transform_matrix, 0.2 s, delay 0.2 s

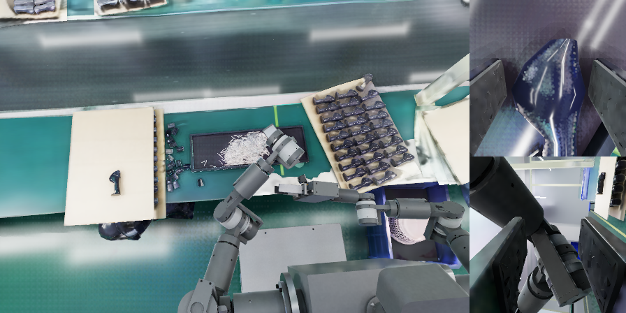R 316 131 186, 14 97 19, 2 19 -98, 32. L 493 69 18, 14 -28 -95, -88 -47 0, 51. Camera 168 293 1139, 27 -2 -96, -8 -100 0
right matrix: 0.990 0.022 0.138 0.316 -0.140 0.190 0.972 0.131 -0.004 -0.982 0.191 0.186; gripper: 0.032
left matrix: 0.447 -0.883 0.145 0.493 -0.839 -0.470 -0.275 0.069 0.311 0.001 -0.950 0.018; gripper: 0.051

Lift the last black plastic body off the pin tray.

right gripper: 0.030
left matrix: 0.452 -0.880 0.145 0.492 -0.836 -0.475 -0.277 0.068 0.312 0.004 -0.950 0.018; gripper: 0.033
